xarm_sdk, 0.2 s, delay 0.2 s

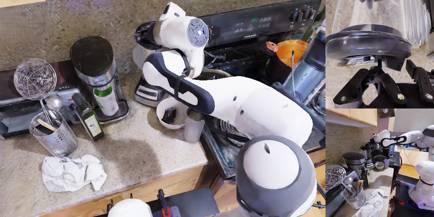R 694 -211 358, 85 23 -48, -26 96 0, 53. Camera -12 -60 832, 57 -18 -80, -31 -95 0
arm.set_servo_cartesian([693.8, -210.9, 357.5, 179.6, 61.3, -165.1])
arm.set_gripper_position(515)

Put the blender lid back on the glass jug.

arm.set_servo_cartesian([672.0, -218.5, 375.9, 179.7, 61.1, -165.1])
arm.set_gripper_position(509)
